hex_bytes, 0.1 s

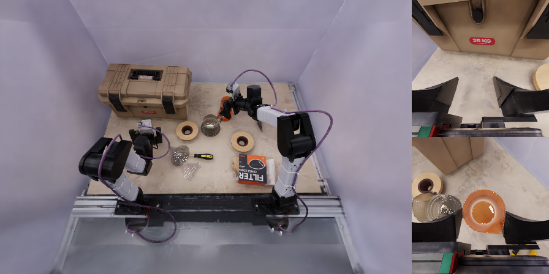R 111 766 605, -73 44 52, 59 2 81, 88. L -299 802 467, -22 22 95, 97 14 19, 88. Camera 854, 0 88 48, 100 -1 0

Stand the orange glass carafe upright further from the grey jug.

800800800800800800000800800800800800800000
